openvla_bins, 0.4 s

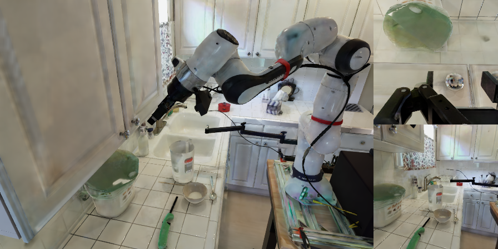R -109 -24 756, -64 61 46, -21 44 -87, 66. Camera 856, 0 -90 -44

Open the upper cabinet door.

128 128 128 128 128 128 190
